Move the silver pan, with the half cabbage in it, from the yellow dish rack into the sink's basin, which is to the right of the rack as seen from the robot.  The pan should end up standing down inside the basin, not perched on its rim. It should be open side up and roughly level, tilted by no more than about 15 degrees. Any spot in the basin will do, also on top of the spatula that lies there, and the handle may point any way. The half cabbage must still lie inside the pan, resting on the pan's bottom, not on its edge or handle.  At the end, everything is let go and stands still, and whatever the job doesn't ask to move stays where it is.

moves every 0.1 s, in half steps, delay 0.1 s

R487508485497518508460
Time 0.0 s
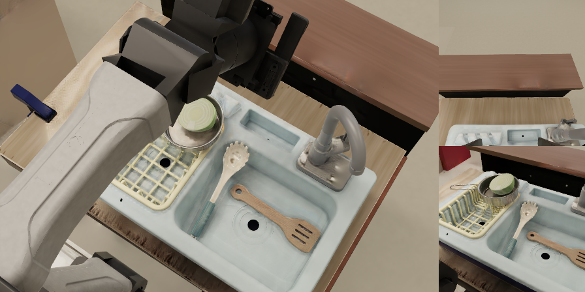C565 R507651352542564564583501444074

R474516472495536516460
R447526451492556527471
R424534437488570535492
R405544424487580541509
R400550414483590543500
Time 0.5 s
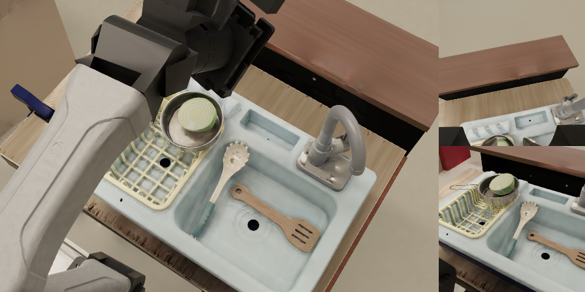C565 R497653348548571552565511425030

R398554414483592543500
R400556416483592541500
R419564427484584539500
R436568438482576535500
R465568456484560527500
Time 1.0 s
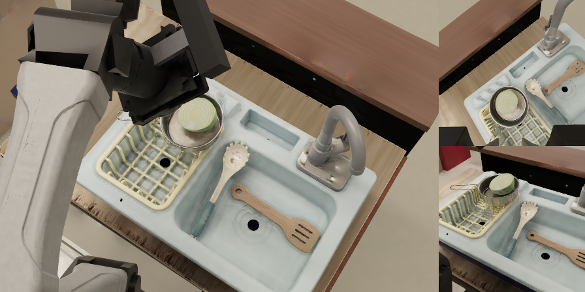C565 R478659340546584530527518406030

R484570465481544519500
R494558472483526511500
R497544478484514507500
R497530482488506505500
R497526486488504505500
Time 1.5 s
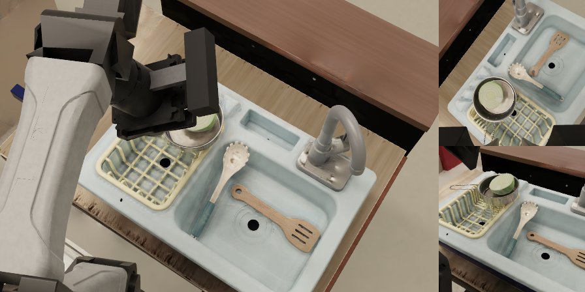C565 R476667336543589517505516401030

R497524486488504505500
R497522486488504505500
R497522486488502503500
R497522486488502503500
R497520486490502503500
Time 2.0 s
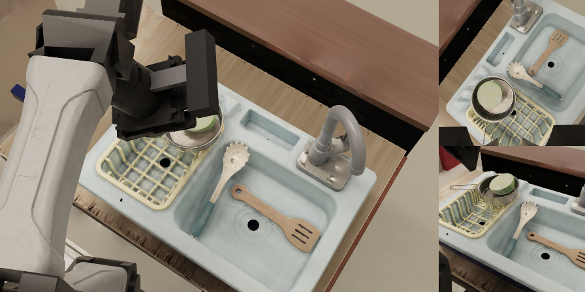C565 R476668336543589515504515401030

R497512488492502503500
R499504492
R500502496
hold
hold
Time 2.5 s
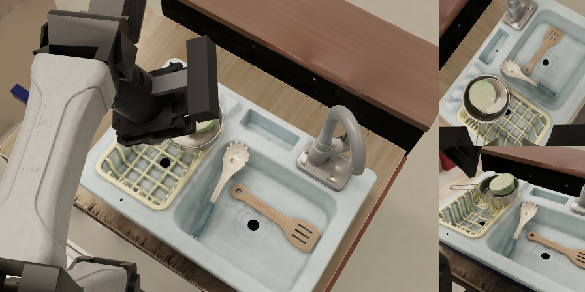C565 R475670335542590511503511401030

hold
R511512513504500500500
R520524525506500498500
R530542530506500498500
R532552536508498497500
R534556534508498495500
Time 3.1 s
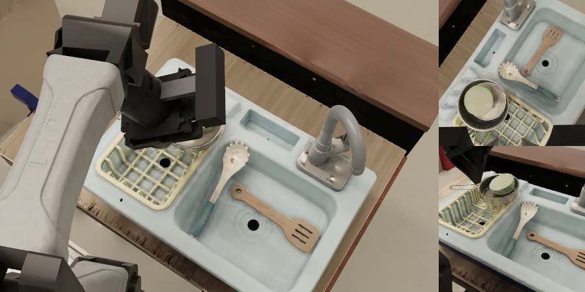C565 R478675335542590509500510400030

R534554534510498495500
R532550532510498495500
R532546530510498495500
R528538528510498495500
R524532525508498495500
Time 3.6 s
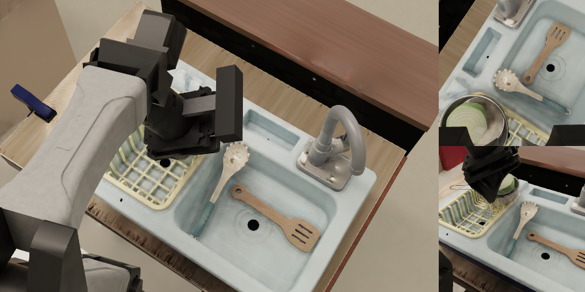C565 R484687336542590507497509400030

R519522523508496495500
R515516517506496498500
R511510511506496498500
R506508508504496498500
R503504508504494498500
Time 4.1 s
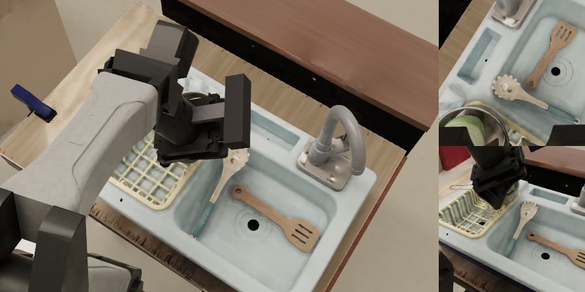C565 R486692337543590507496510401030

R503500510504494498500
R503496512504496498500
R505496510504496498500
R505496510504496498500
R505496510504496498500
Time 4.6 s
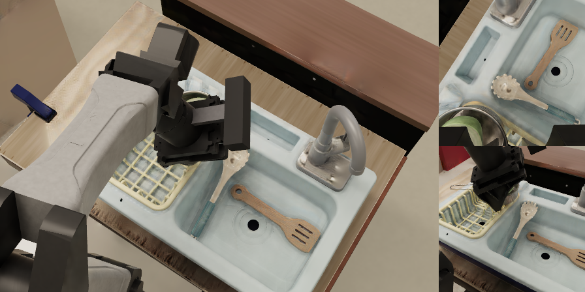C565 R486692337542590507497510401030

R503496510
R503496508
R502498504
hold
hold
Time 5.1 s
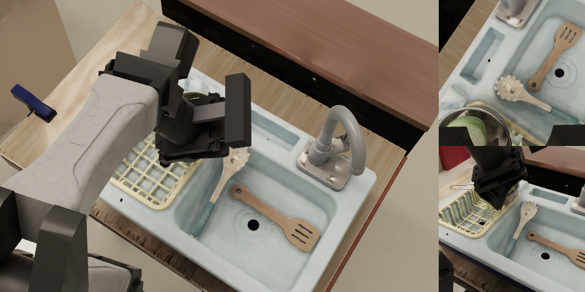C565 R486692338543590509498511401030

hold
hold
R500498500500500500470
R500498502500500500470
R500498502500500500483
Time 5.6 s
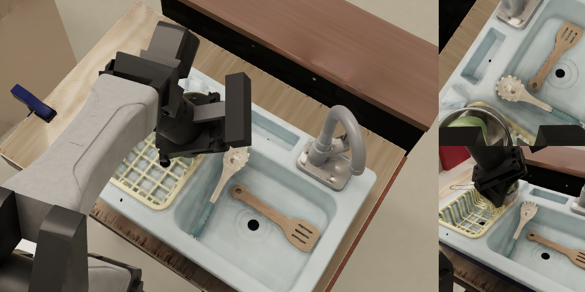C565 R487692338543590509498511401005

R500498502500500500495
R498496496500516502495
R497494490498534504495
R501480480498554504495
R506466472496568506495
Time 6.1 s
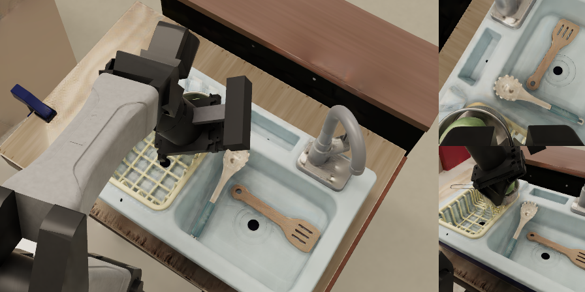C565 R486692337542591505488511401005

R521454453498578504495
R536450434498584504495
R546460411496588504495
R552464400498588504495
R554474400502586504495
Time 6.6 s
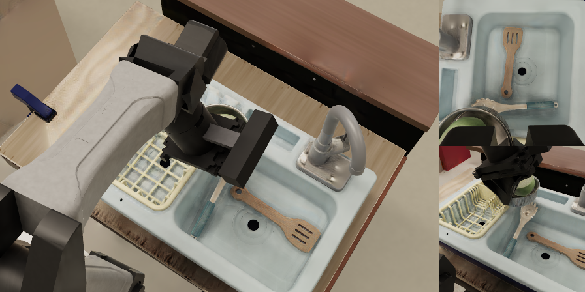C565 R494685326535592484441509420005

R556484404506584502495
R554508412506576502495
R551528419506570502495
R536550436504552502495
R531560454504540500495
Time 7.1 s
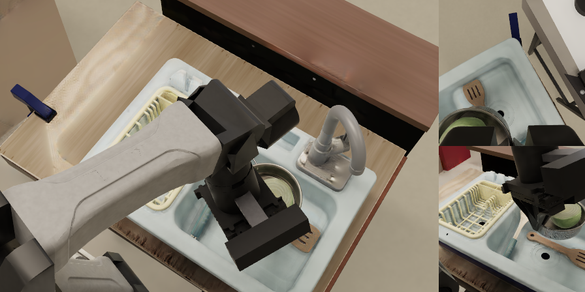C565 R506687306521593471409508460000

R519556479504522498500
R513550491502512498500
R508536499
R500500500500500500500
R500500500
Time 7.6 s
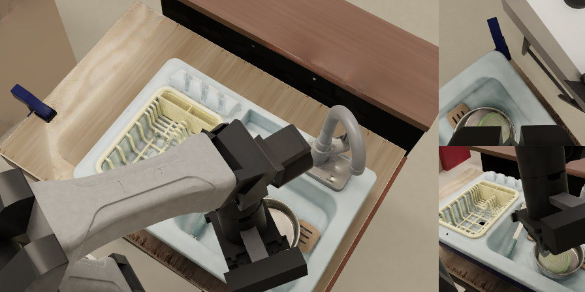C565 R507696303518593469406508468000

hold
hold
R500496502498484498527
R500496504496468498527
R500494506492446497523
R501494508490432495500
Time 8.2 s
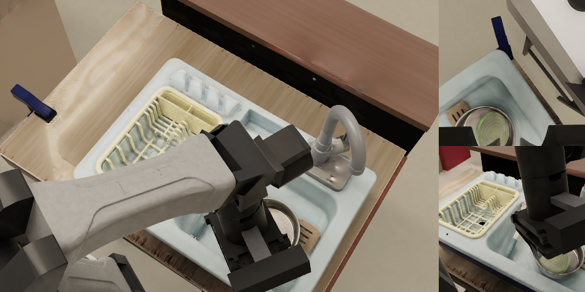C565 R507695303520593471408507461027

R497494508488418493500
R495494508485412491500
R495494508483408491500
R497494510483406489500
R497494510483406489500
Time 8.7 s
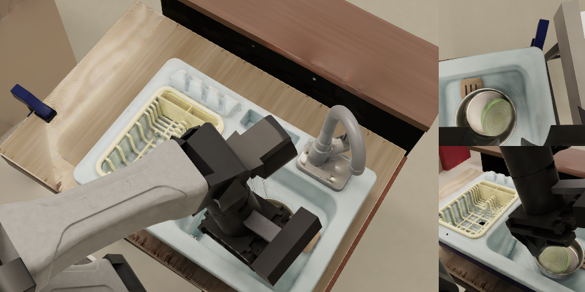C565 R505694305537591482442507419028

R497494510483404489500
R495494512483404491500
R493496516486404493500
R491496519486404493500
R489498519486402493500
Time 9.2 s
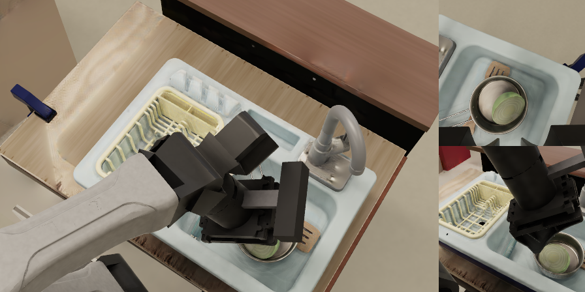C565 R503693307548588499494502400028

R487496519486402493500
R487498519486402493500
R487498519488402493500
R485498517488402493500
R485498515490410493500
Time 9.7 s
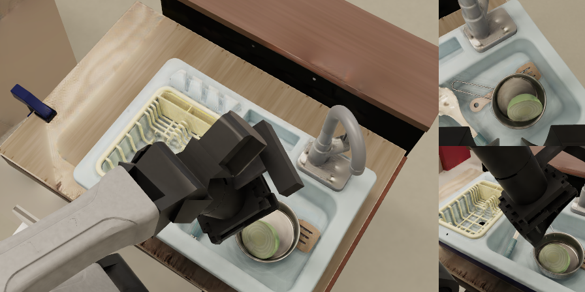C565 R501692309546587518544495410028

R487500515490418493500
R491502511492438495500
R493504508494452496500
R494504504496472498500
R496502502498486498500
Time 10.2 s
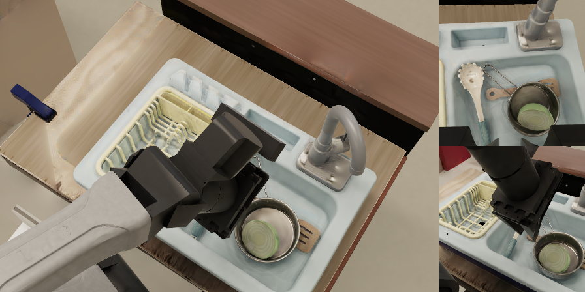C565 R499691311538587532577489437028

R496504500498494498500
R496502498
R496504498
R498504498
hold
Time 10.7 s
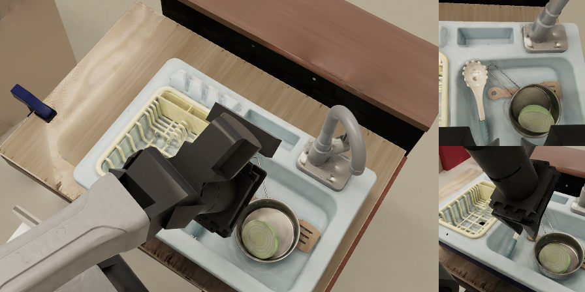C565 R499691311538587532578489439028

hold
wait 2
R515508513502502498500
R530518526504506496500
R538534532502510498500
R540546531500514498500
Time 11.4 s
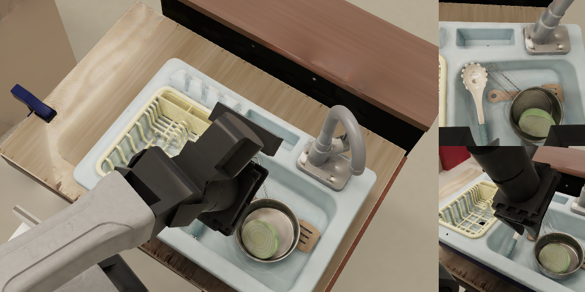C565 R501694313538587532578489439028

R536546526498516498500
R533544522498516498500
R529536518500514498500
R525530514502512498500
R517524511502510498500
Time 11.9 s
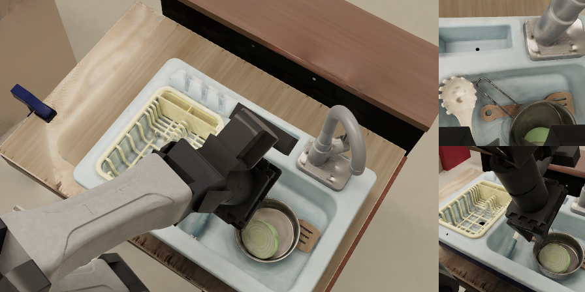C565 R505704317538589527575488435028

R512518507502506500500
R506514502
R502512498500506500500
R500508498
R502506498
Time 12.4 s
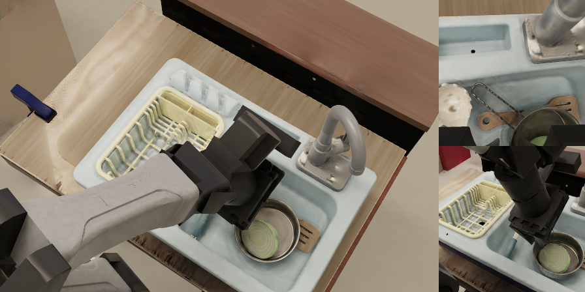C565 R506706317538588527574488434028

R504502500
hold
R502504498
hold
hold
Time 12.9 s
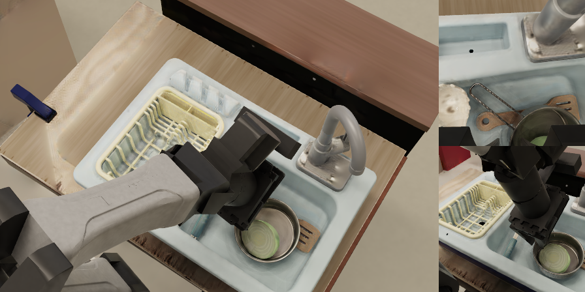C565 R506706317539588526573488433028

hold
hold
hold
R504500498500500500472
R506498496500500500472
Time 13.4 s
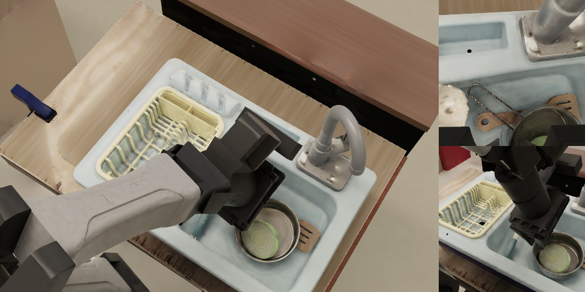C565 R506707317539588526573488433014

R504498496500498500486
R504498498500498500495
R496498494495498508495
R489496489491498515495
R487480485487498521495
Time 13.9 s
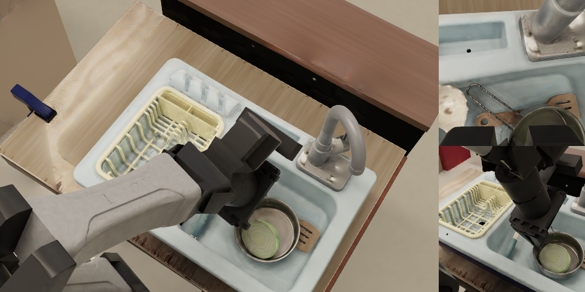C565 R506707317538589525573488432006

R483462481484498527495
R487440481487498523495
R493422482491496517495
R492444476497496510495
R492466472498496506495
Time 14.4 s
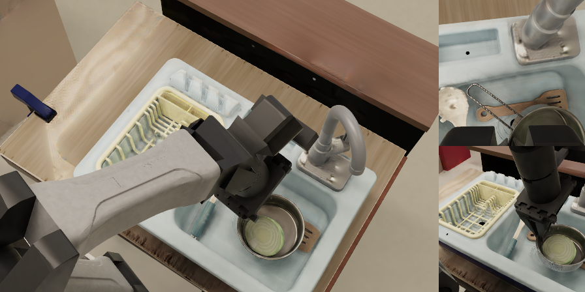C565 R508697316530593519573491432006

R488490475498496504495
R489498483
R489500491500494502495
R492500493
R494494494
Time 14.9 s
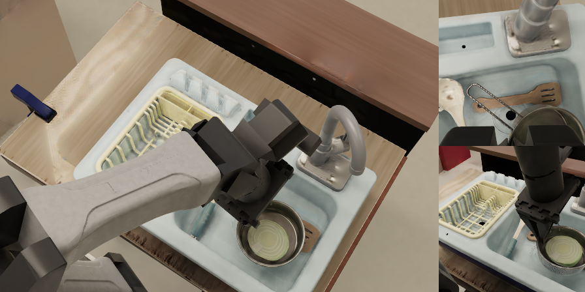C565 R506697313528594518573492432006

R496494496
R496492496
R496494496
R496494496
R496498496
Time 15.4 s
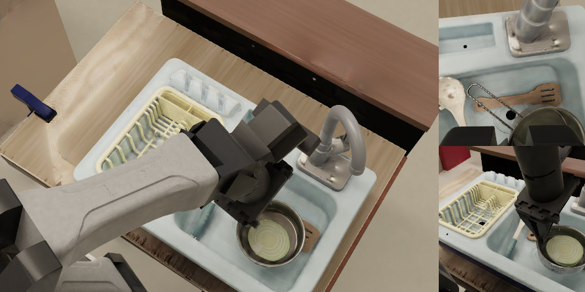C565 R507696313529594519573491433006

R496500496
R496502496
hold
hold
hold
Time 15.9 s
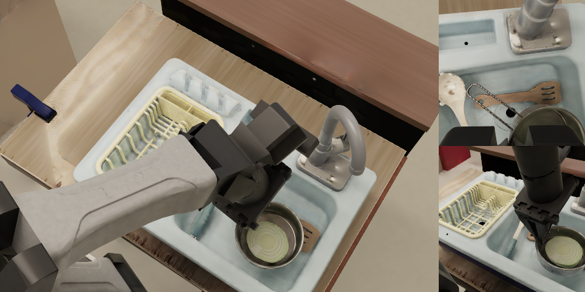C565 R506697312527594519574492433006

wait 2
R502504502
R502510502
R502512502
R504516506
R509516509
R511514509
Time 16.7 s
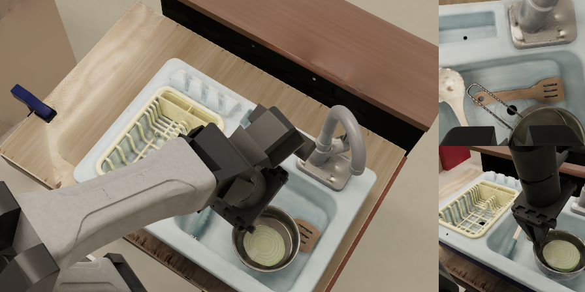C565 R505698311526595518574492433006

R511518509
R511520509
R511520509
R511520509
R511520509
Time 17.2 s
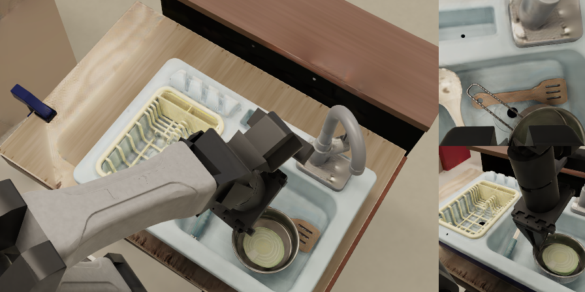C565 R505701311527595519574492433006

R511518509
R509520509
R509520509
R508520507
R508520507
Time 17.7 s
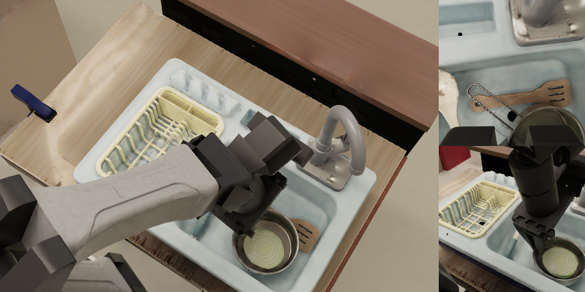C565 R505704311527594519574492433006

R509520509
R511518509
R511520509
R509522509
R506522508
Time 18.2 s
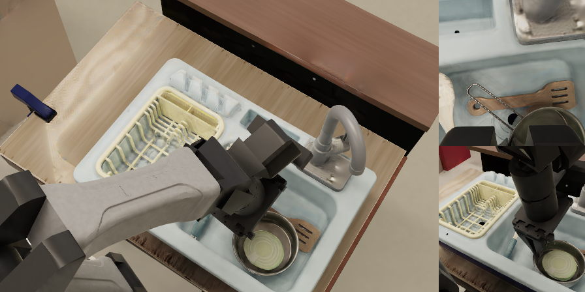C565 R505706312527594519574492433006

R500500500
R500500500
hold
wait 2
R500500500500500500522
R500500500500500500522
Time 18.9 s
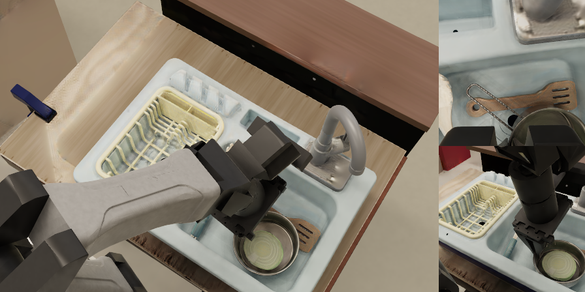C565 R505707312528594519574492433006

R500500500500500500520
hold
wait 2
R496494496498500502500
R490488493496500504500
R481464485494500506500
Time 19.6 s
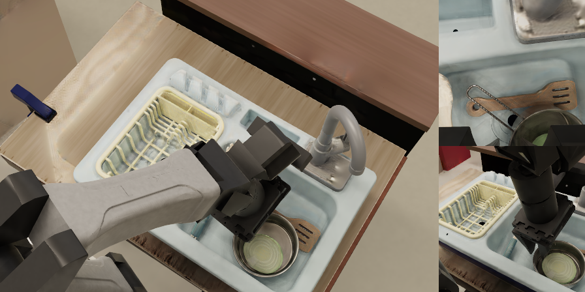C565 R505707311527595519574492433027

R477442483494500506500
R477412485
R473396484
R473404484498500502500
R473418484498500502500
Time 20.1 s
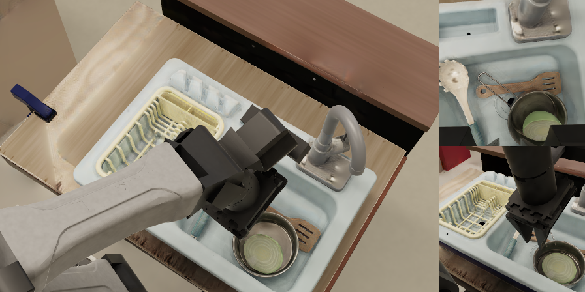C565 R502691309528594520574492433027

R477446487498500504500
R485464491498500502500
R490480497
R494486500
R498490504
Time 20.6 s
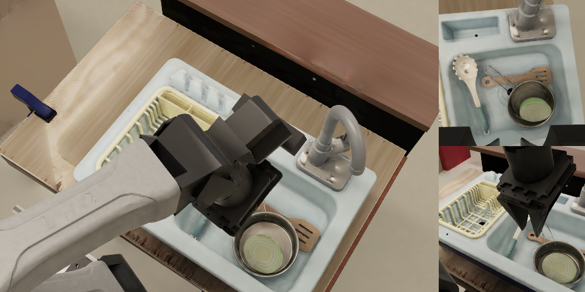C565 R500684307527594519574492433027

R502488504
R504488506
R504488506
R504492506
R502496504
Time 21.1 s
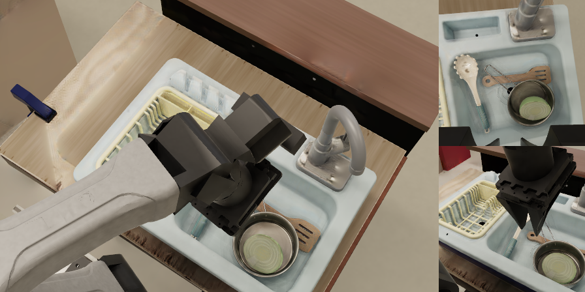C565 R500683307528594519574492433027

hold
hold
hold
hold
hold
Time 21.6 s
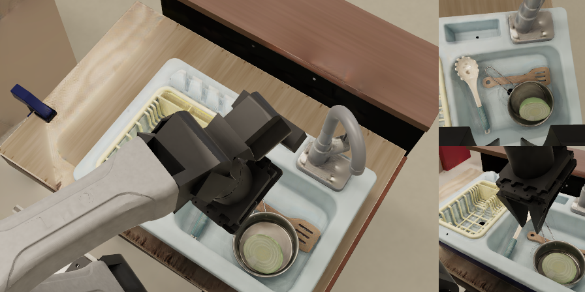C565 R500683308528594520574492433027

hold
hold
hold
hold
hold
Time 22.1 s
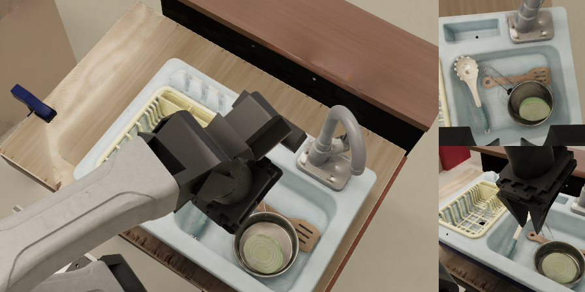C565 R500683308528594519574492433027

hold
hold
hold
hold
hold
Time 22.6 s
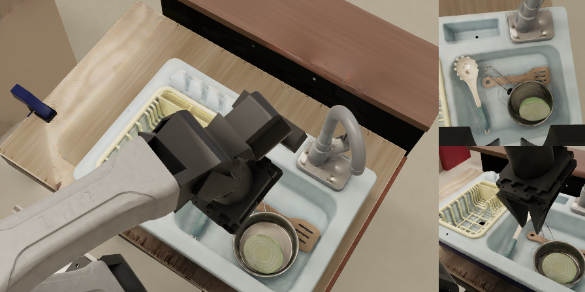C565 R500683308528594519574492433027

done
